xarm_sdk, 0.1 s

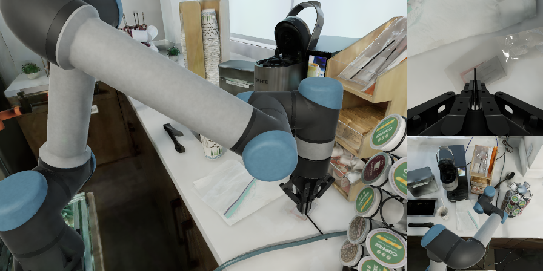R 582 -228 30, 0 0 -100, 98 -19 0, 3. Camera 208 -551 488, 34 81 -48, 90 -42 -8
arm.set_servo_cartesian([582.1, -227.6, 29.8, -179.8, -0.1, 79.0])
arm.set_gripper_position(30)

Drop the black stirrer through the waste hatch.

arm.set_servo_cartesian([584.3, -216.5, 38.5, -180.1, 0.0, 79.0])
arm.set_gripper_position(1)
